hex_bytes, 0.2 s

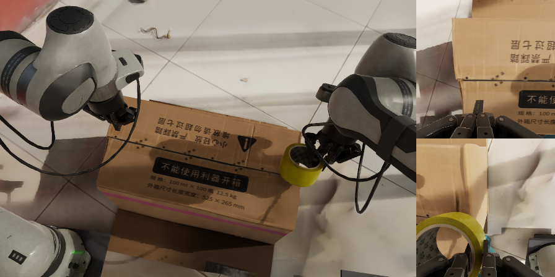R 270 792 286, -16 94 -29, 97 11 -20, 16. L -219 755 375, -1 100 -1, 98 1 -21, 0. Camera 1151, 0 91 41, 100 0 0

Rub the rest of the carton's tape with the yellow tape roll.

7E67228187AD8EC816FF3800800800800800800FE9
